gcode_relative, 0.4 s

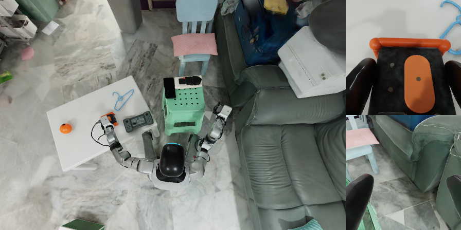R 411 -301 659, 89 -36 -28, -37 -93 1, 78. L 299 497 483, 73 47 -49, 53 -85 -2, 74. Camera 1 0 1549, 34 3 -94, 11 -99 1

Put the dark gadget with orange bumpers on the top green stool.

T2 G91 G1 X-2.5 Y-9.7 Z35.2 A-0.3 B-0.1 C0.0 S49.8
